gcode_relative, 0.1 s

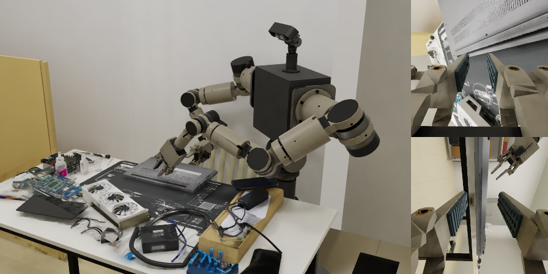R 358 -221 14, 75 66 0, 0 0 100, 40. L 537 -33 79, 25 -64 -73, -32 66 -68, 25. Camera 948 1613 831, -32 -88 -34, -94 34 0

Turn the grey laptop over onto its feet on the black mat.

T1 G91 G1 X0.0 Y0.0 Z0.0 A0.0 B0.0 C0.0 S41.5
T2 G91 G1 X-8.0 Y10.6 Z10.7 A-2.8 B0.2 C-3.0 S33.6
